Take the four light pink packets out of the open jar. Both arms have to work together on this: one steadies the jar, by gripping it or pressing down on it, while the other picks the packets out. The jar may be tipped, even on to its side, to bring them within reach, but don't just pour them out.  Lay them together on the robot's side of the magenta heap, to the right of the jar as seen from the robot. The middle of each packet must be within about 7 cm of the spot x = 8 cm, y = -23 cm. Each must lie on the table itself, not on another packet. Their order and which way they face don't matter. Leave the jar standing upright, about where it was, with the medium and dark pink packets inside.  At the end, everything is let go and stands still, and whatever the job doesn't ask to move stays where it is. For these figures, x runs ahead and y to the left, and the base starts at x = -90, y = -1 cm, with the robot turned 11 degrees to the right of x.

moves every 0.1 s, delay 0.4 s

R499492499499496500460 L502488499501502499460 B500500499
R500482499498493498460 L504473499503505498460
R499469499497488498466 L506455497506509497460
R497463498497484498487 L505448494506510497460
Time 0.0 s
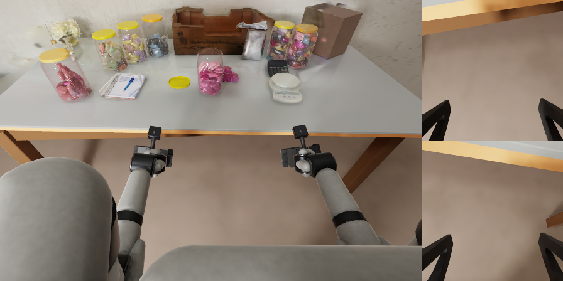C546 R582656386511567573598482503089e573602269 L444658387490568572599517498089e454603270

R499455500497482496500 L508447490506511496461
R499456500497482496500 L512447490506512496476
R496458499497482497500 L519449488506512496500
R495459497496482496500 L523451487507512496500
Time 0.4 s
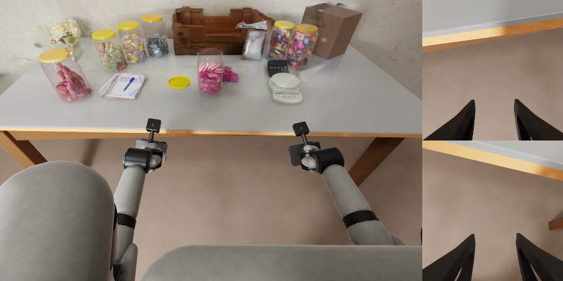C546 R580650385502570571597482515041e579600268 L447645387499564577599512491031e450603266

R492461497496482496500 L532456484507512495500
R491460498497482497500 L535462482506511496500
R492467498497485497500 L536472483504510496500
R492473498498488497500 L532479486503508497500
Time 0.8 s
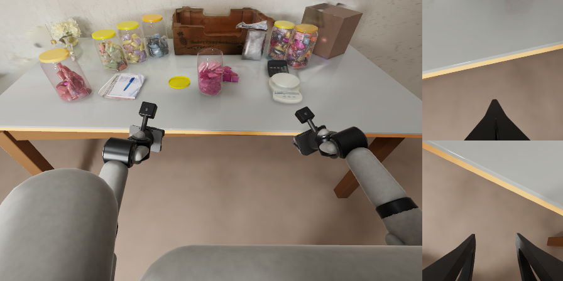C546 R577634384486574566589481541041e593592269 L454623383516556581597507476000e443602260

R490477498498488498500 L531484486503507498500
R494484499499492498500 L522490490502505499500
R494482500500493498500 L522492490502504499500
R488481498499490498500 L528491489503505498500e494497496
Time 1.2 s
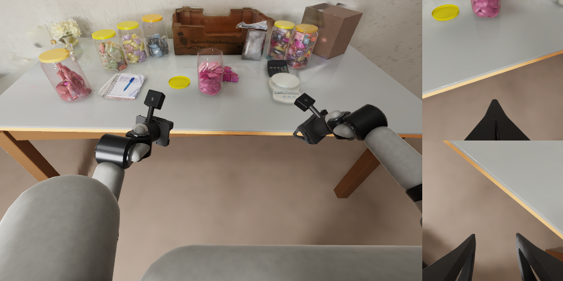C546 R573622382473578557577481561041e602581271 L466608377530547583593503464000e442602255

R484477498498487498500 L536489486503506498500e493497495
R492480502500492498500 L520492491502504500500
R492482502501493498500 L521491491503504499500
R488484498499490498500 L527491489503504499500
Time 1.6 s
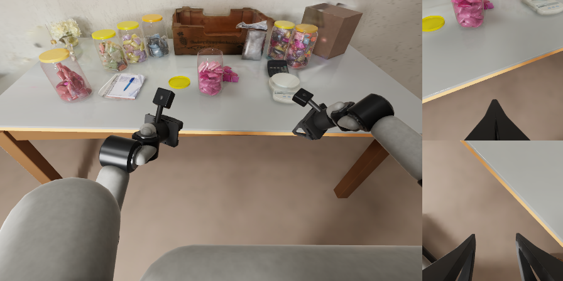C546 R569618380468580550569483571041e605574273 L476604373538544582591501457000e442603254

R483481497498487498500 L536489486504506498500
R492481503501493498500 L519489493504504501500
R491483502501493498500 L519489493504504500500
R486487498499490498500 L527488490504504499500
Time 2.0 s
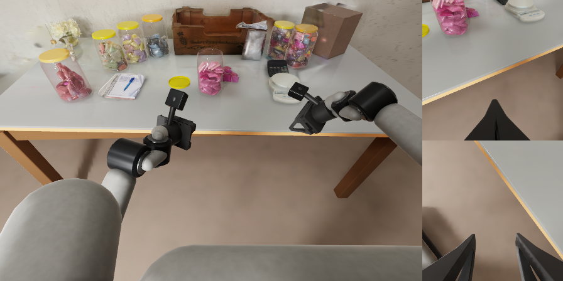C546 R564612379462582543558485580041e607569276 L487602368544540580588499452000e439601253

R481483497498488498500 L534488487504506498500
R492485503500493498500 L519490494503503500500
R489487502500493499500 L519490494503503500500
R483489498499491499500 L526488490504504499500
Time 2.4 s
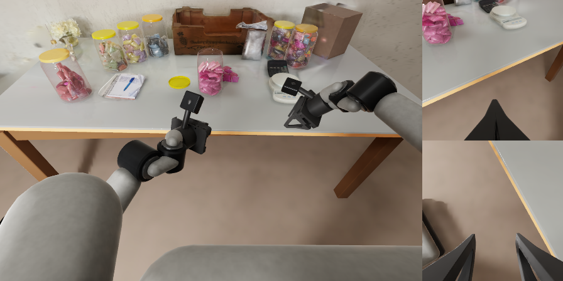C546 R557607377458584535547487588041e608564279 L498599363550536579585499447000e431595255

R476486496499488499500 L533486488505506498500
R486487501500492499500 L517489495504503500500
R483487501499491498500 L517489495504502499500
R475488497498487497500 L524488492504503499500
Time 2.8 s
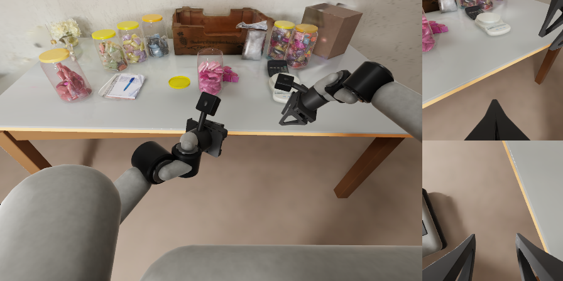C546 R551604376455585527535489593041e607559282 L509596359556533576581497442000e429591259

R475486498499489499500 L521489493504503498500
R476483500500489499500 L506492501503500500500
R475486497498487498500 L500495502
R476488497499489499500 L499496502
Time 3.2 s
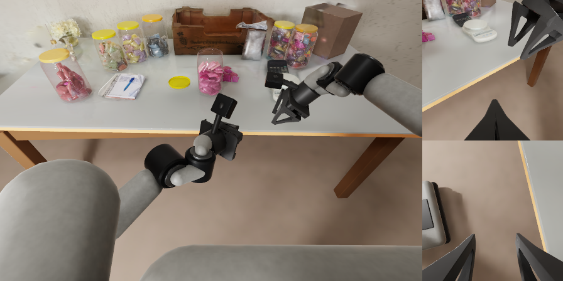C546 R543601374453587517521492598041e605556286 L518593355561529574578498437000e430591261

R479486500500490499500 L498497502
R483490499499491498500 L499498501
R482490499499491499500 L499498501
R483489499500492499500 L499499501
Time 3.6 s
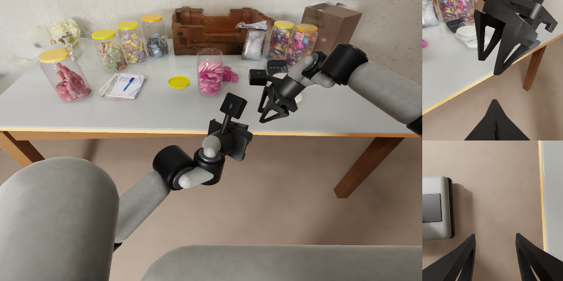C546 R533596371452588505503496600041e601554291 L522591354562526573577498436000e432592262

R492493501500496499500
R493495501500497499500
R494495501500497499500e496487505
R493495501501496499500e496485505
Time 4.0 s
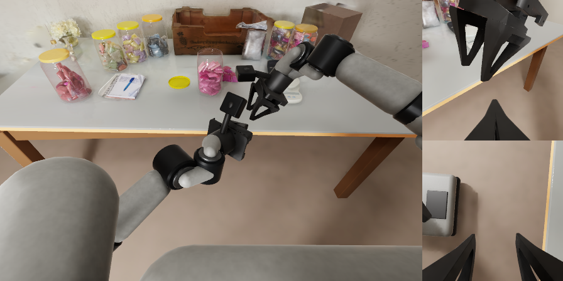C546 R525593370453588497491498600041e597552295 L522591354562526574577499436000e432592263

R493492502501496500500
R494492504501497500500
R493494501500497499500
R494496500
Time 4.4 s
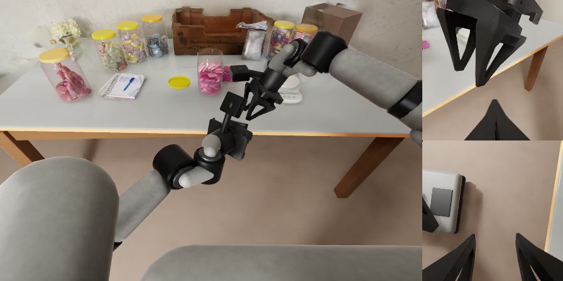C546 R522593368454589492485501599041e595550297 L522591354562526574577499436000e432592263

R497496502e499490502
R501498503e500491501
R502496504
R502496505
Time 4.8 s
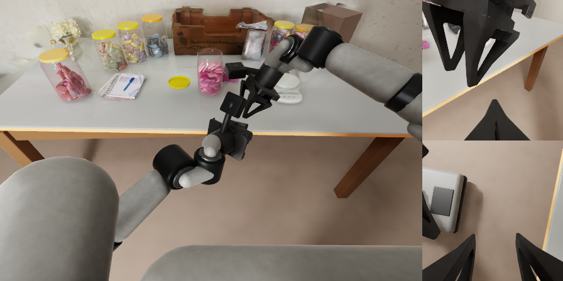C546 R519591368455589490481501598041e593547299 L522591354562526574577499436000e432592263

R502497504
R502498503
R501498502
hold
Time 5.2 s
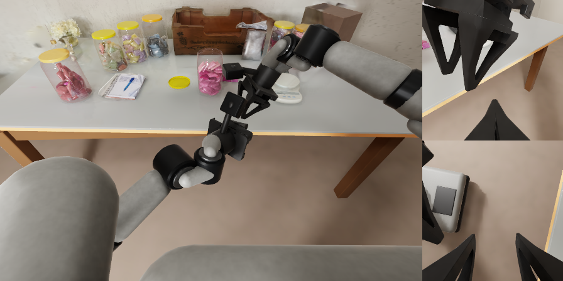C546 R519591368455589489480502598041e593546299 L522591354562526574577499436000e432592263

hold
hold
hold
B505501500
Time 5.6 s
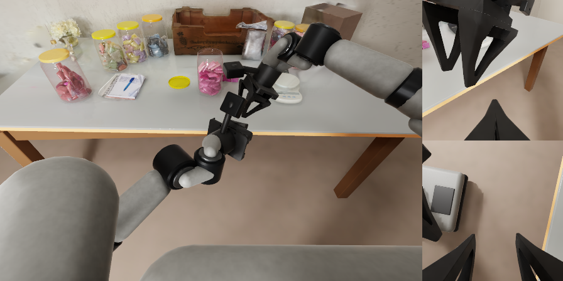C546 R519590368456589490480501598041e593545299 L522591354562526574577499436000e432592263

B510502500
B514503500
B518504500
B519504500
B519504500
B519504500
B519504500
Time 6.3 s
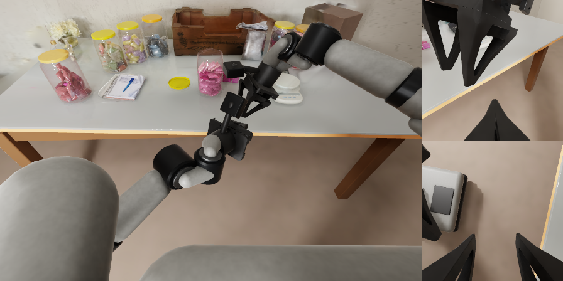C546 R520591365456589490481501598041e593546295 L523591351562526574577499436000e432593260

B519504500
B519504500
B519504500
B519505500
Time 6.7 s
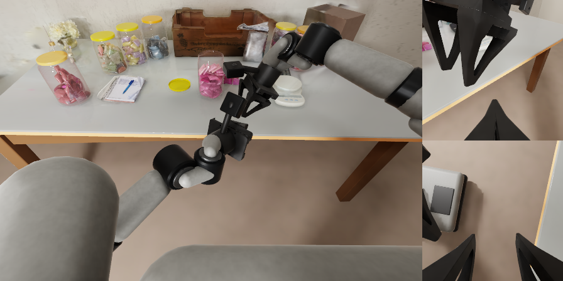C546 R517590370456589490479501598041e592545302 L520591356561526575578499437000e431592263

B519505500
B519505500
B519504500
B519504500
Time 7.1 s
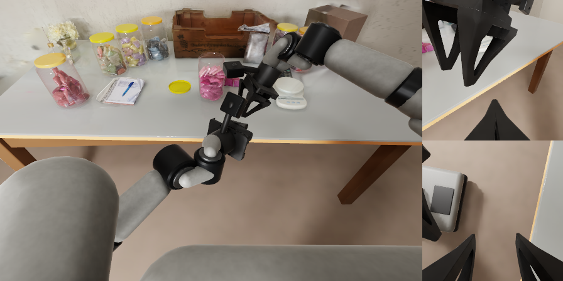C547 R519594365456589490480501598041e593549297 L521594351561526574577499437000e432596259

B519504500
B519504500
B519505500
B519505500
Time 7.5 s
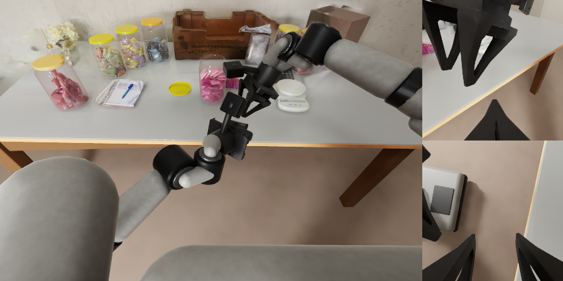C547 R521589366456589490481501598041e594544296 L523589351562526574577499436000e433591260

B519505500
B519504500
B519504500
B518504500
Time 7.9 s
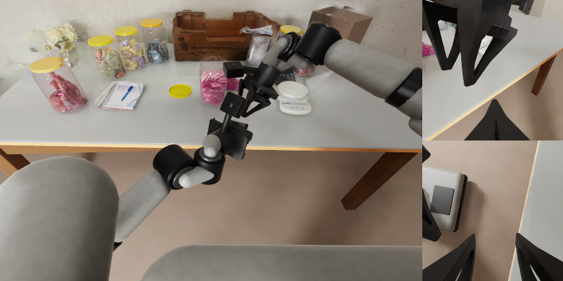C546 R520594365456589490480501598041e594549296 L523594351561526574577499436000e433596259

B518504500
B519504500
B519504500
B519504500
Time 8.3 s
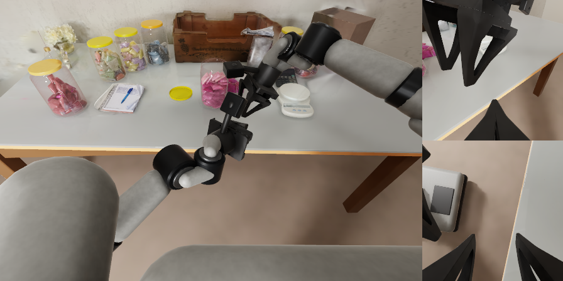C547 R520593368456589489477501597041e596548302 L523593354559526576579499439000e436595260

B519505500
B519505500
B519505500
B519504500
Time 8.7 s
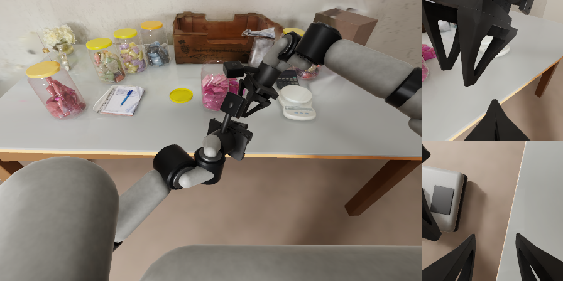C546 R521588366456589490480501598041e595543297 L524589352562526574577499436000e434590260

B519504500
B519504500
B519504500
B519504500
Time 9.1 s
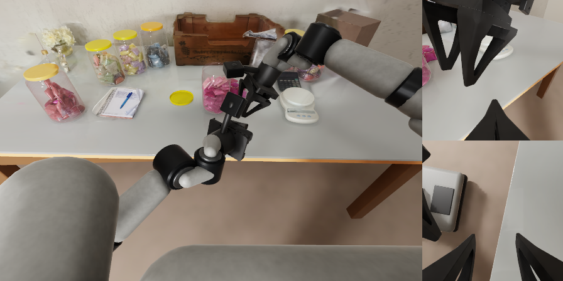C546 R519589366456589490480501598041e593544297 L522590352562526574577499436000e432591260

B519505500
B519505500
B519505500
B519504500
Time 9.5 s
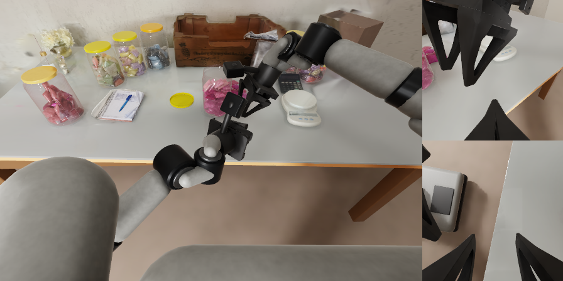C546 R518591371456589490481501598041e592546301 L521591356562526574576499436000e430593266

B519504500
B519504500
B519504500
B519504500
